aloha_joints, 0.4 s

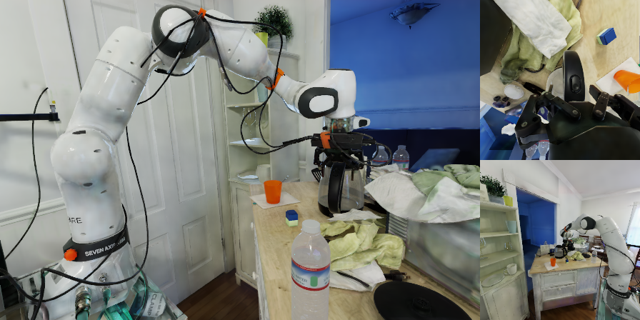R joints -15 29 -15 -95 21 131 -52, 317 636 148, -5 19 -98, -98 -20 2, 88. Camera 615 -129 385, -69 70 -21, 72 69 -5
[-0.271, 0.509, -0.270, -1.666, 0.373, 2.278, -0.914, 1.00]

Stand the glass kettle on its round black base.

[-0.276, 0.509, -0.261, -1.671, 0.370, 2.300, -0.914, 1.00]
